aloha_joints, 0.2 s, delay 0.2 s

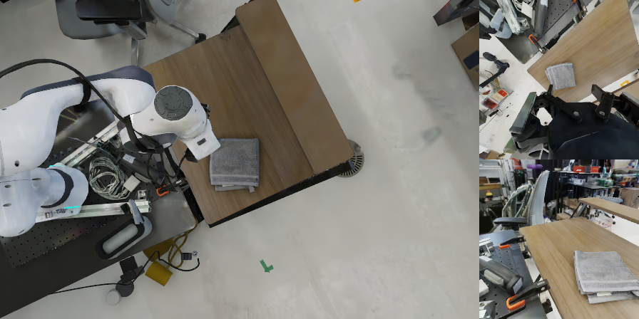R joints -10 -9 4 -135 -3 130 31, 491 -56 300, 5 -3 -100, 58 81 0, 90. Camera 511 -268 1326, 5 11 -99, 92 -39 0
[-0.174, -0.160, 0.073, -2.357, -0.047, 2.261, 0.541, 1.00]

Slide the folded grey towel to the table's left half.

[-0.288, 0.128, -0.025, -2.262, -0.060, 2.430, 0.804, 1.00]
